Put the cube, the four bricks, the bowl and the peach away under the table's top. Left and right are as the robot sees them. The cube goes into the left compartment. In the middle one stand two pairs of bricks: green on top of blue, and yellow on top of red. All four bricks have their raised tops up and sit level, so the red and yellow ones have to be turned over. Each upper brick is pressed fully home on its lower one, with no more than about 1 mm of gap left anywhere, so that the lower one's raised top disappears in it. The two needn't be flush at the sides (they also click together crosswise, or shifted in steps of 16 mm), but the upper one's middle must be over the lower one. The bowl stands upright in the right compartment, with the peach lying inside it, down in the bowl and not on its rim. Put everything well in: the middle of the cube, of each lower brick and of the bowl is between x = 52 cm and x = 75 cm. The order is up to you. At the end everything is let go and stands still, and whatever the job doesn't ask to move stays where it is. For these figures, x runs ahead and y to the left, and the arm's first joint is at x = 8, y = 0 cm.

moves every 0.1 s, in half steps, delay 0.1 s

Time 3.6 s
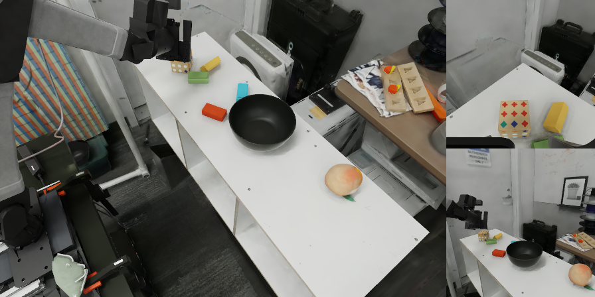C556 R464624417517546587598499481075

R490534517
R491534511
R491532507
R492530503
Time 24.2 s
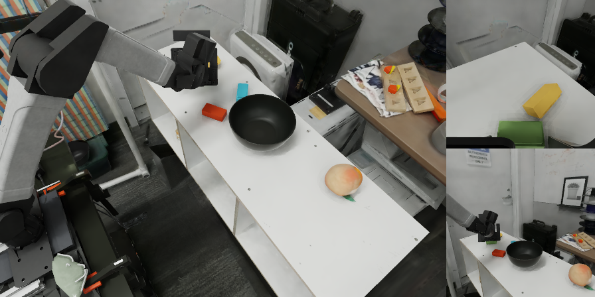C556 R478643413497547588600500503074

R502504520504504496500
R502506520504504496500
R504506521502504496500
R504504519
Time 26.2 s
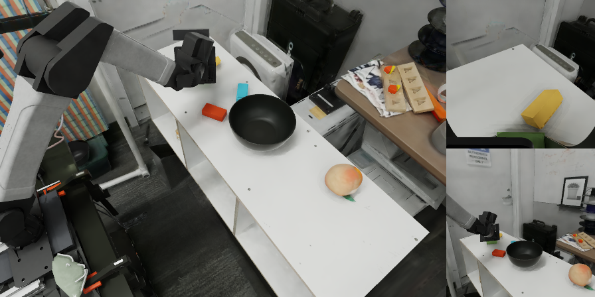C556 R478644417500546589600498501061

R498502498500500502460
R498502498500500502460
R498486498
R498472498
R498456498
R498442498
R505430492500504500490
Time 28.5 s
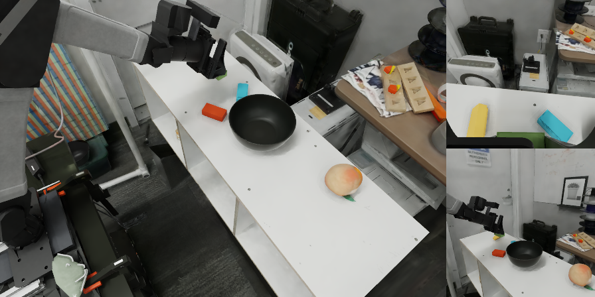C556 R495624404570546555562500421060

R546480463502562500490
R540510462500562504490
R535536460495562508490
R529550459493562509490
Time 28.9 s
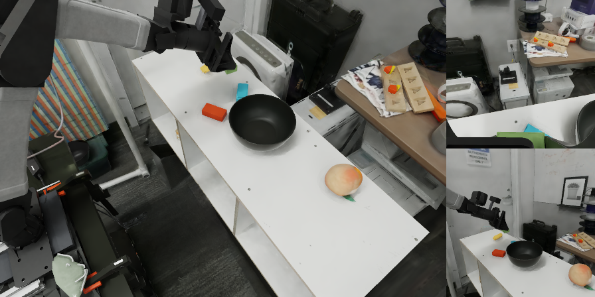C556 R503620402584543534536504407060

R527546461493562507490
R524540464495560506490
R522534466495558506490
R512524469496542504490
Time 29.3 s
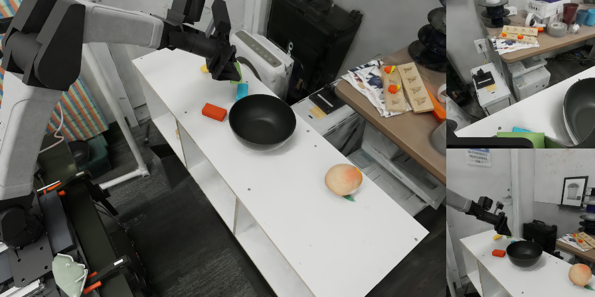C556 R508627400589545512512504401060

R503524470494532503490
R497526473491522505490
R500524484494518503490
R497520490494514503490
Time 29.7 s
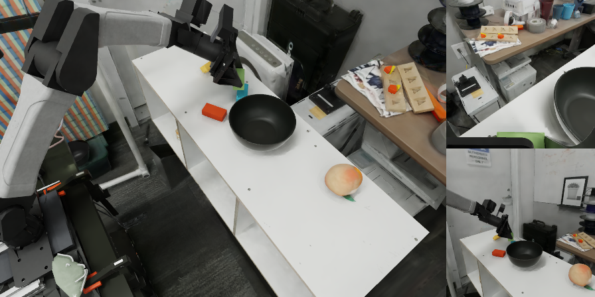C556 R511631398589545498496504400060

R493516491494510503490
R488512497494506501490
R486512498494502501490
R486512502
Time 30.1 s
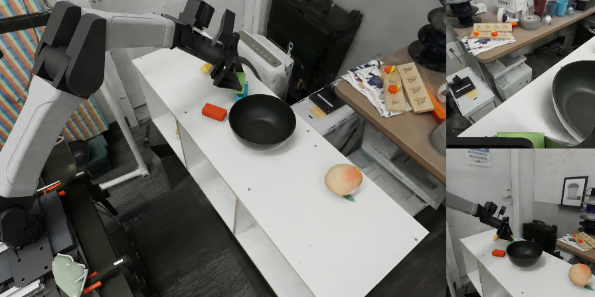C556 R511634398589546494492503400060

R490510501
R494506499
R496500498
R496496496
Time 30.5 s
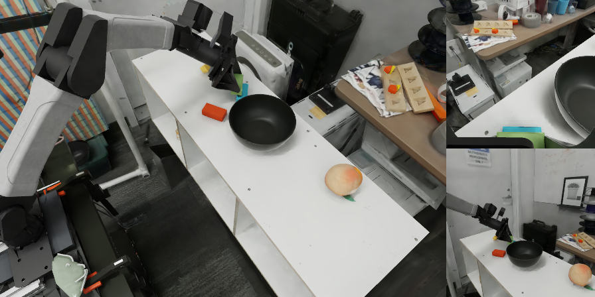C556 R510636399588546494492502400060

R496494496
R496494496
R496494496
R496496498
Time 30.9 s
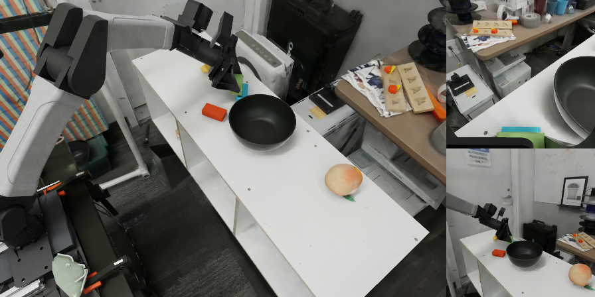C556 R510635398588546493491502400060

R496498498
R498496500
R500496500
R502496500
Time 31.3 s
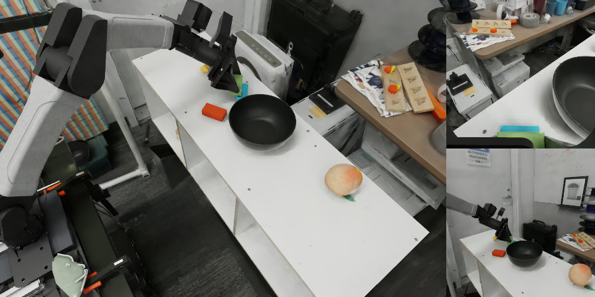C556 R509636398588547493491500400060

R502496502
R502496502
R502496502
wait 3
R508498499
R515498496
R521498494502500500490
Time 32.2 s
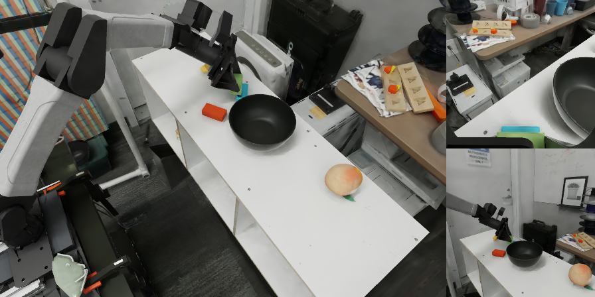C556 R509635398588546493491501400060

R519502496
R521510494
R523516494
R521526494498498502490
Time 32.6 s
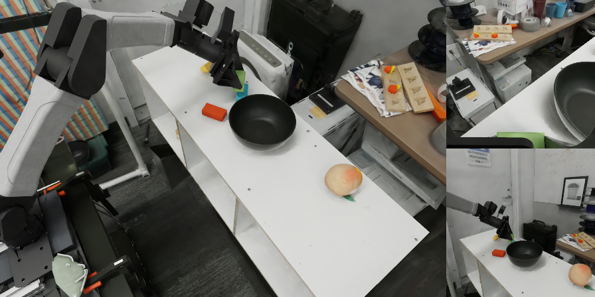C556 R511632399589545493490504401060

R515530496
R508528499
R506522503
R508516503
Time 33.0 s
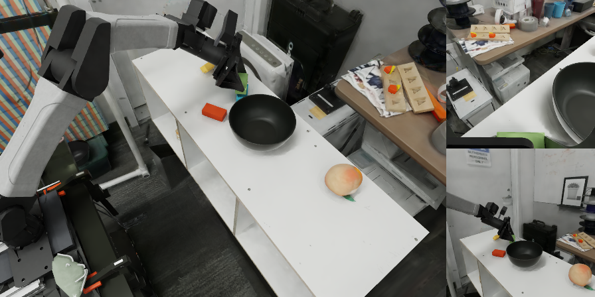C556 R513634398589545492490502401060

R508516503
R506516503
R506514503
R504510500
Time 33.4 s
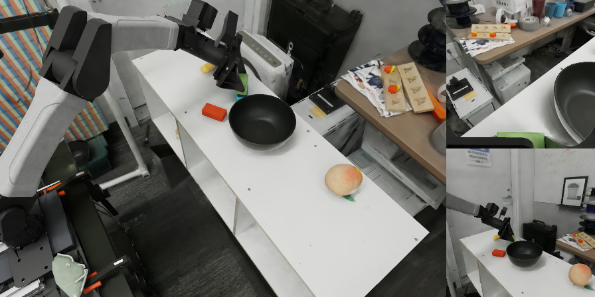C556 R513635398589545493491502400060

R502508500
hold
hold
hold
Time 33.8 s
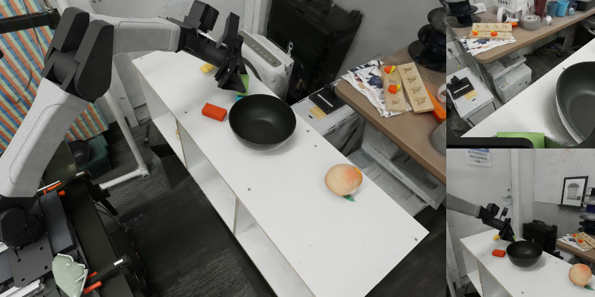C556 R514636398589546494492503400060

R498502500
R498502498
R498502498
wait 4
R498508498
R496512498
R496518496498500502490
R496522496
R496524496496500502490
R496526496
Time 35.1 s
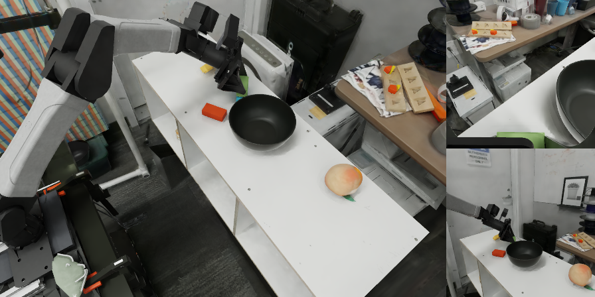C556 R514637398589546493492502400060

R496528496496500504490
R494532495496500504490
R494530495496500504490
R494530495495500506490
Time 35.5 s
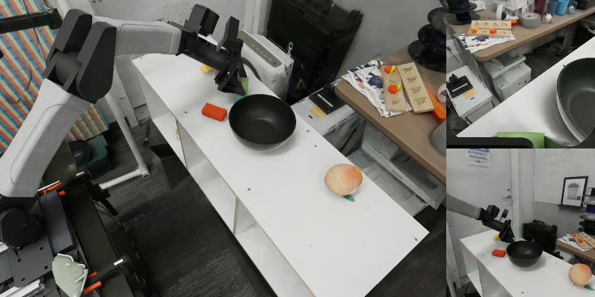C556 R514638398589546493491502400060

R494528495495500506490
R494528495493500505490
R492528495493498505490
R493528493493498505490
R491528493495498506490
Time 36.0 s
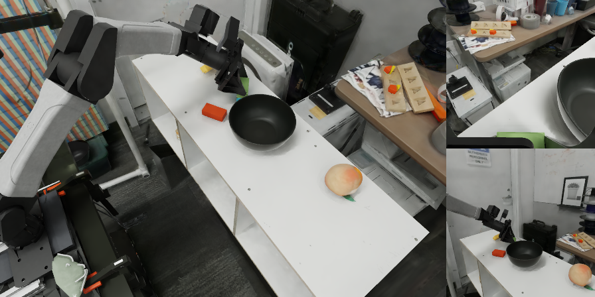C556 R514638398589545493491502400060

R491526493495498506490
R481554486489496513490
R472580479484494520490
R467594474479494524490
R456614463474492531490
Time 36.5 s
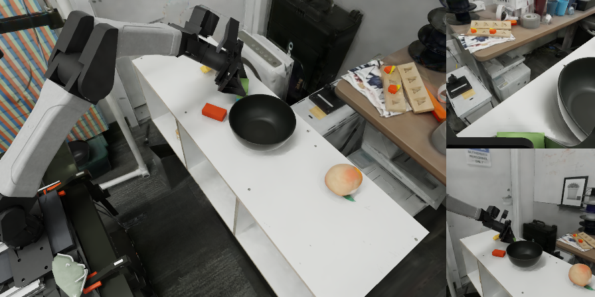C556 R514639398589545493491501400060

R445640454470490539490
R445638454470492537490
R445636454470492537490
R445636454472492537490
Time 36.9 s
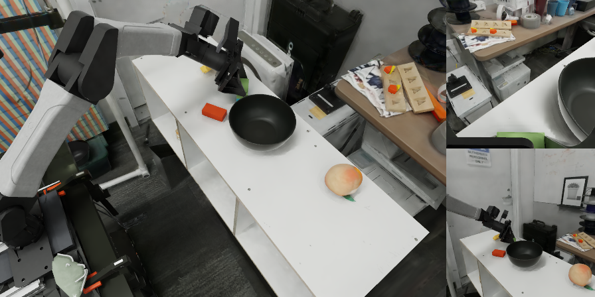C556 R514639398589545493492500400060

R445636454472492537490
R445636454472492537490
R445636454472492537490
R445636454472492537490
R445636454472492537490
R445636454472492537490
R445636454472492537490
R445636454472492537490
R445636454472492537490
R445636454472492537490
R500500500500500500490
hold
R498506498
R498508500
R504490504504500498490
R509472507507502495490
R513448511511502489490
R517424514516504486490
R518412516518504484490
R518402516520504484490
R518402516520504484490
R518402516520504484490
R518402516520504484490
R518402516520504484490
R518404516520504484490
R516410516518504484490
R515424512516504486490
